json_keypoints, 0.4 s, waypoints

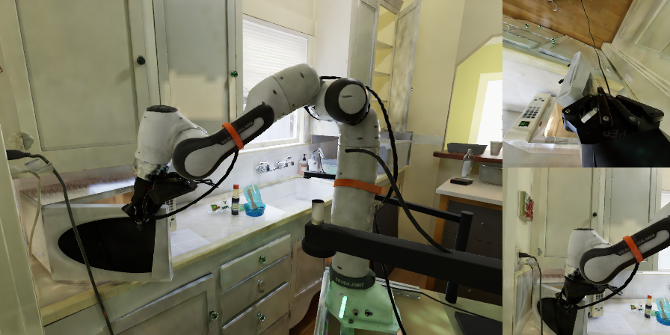R 554 285 230, 33 -3 -94, 11 99 1, 0. Camera 8 795 549, 37 -90 -21, -93 -38 0
{"arm": {"points": [514.1, 288.4, 343.5, 552.9, 275.3, 230.2, 555.1, 295.2, 230.5]}}

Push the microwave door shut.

{"arm": {"points": [550.4, 156.5, 331.9, 614.7, 133.4, 232.8, 618.5, 153.1, 232.7]}}
